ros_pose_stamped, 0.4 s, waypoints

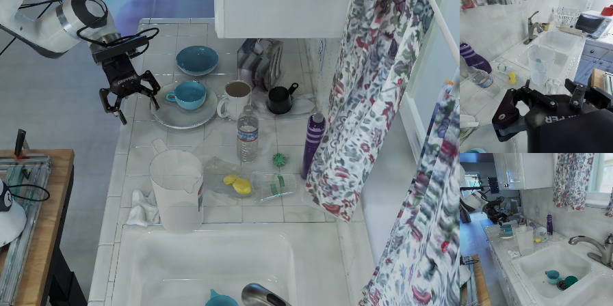R 389 176 236, 44 -70 -57, -85 -53 -1, 88. Camera 601 -781 1174, 1 66 -75, 100 -2 -1
pose: {position: {x: 0.3892, y: 0.1755, z: 0.2363}, orientation: {x: 0.774, y: -0.432, z: 0.407, w: 0.223}}
gripper: {position: 0.0881}

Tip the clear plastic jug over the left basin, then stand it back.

pose: {position: {x: 0.3893, y: 0.1788, z: 0.2337}, orientation: {x: 0.777, y: -0.434, z: 0.400, w: 0.220}}
gripper: {position: 0.0882}
